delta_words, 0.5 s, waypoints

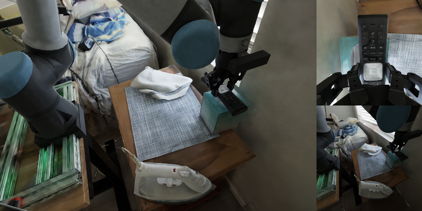R 167 377 386, 1 100 0, -95 1 -31, 45. Camera 559, -10 74 67, 99 13 0

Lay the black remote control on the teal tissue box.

R right 3 down 3 away 1 cw 1 tipleft 1 close 40
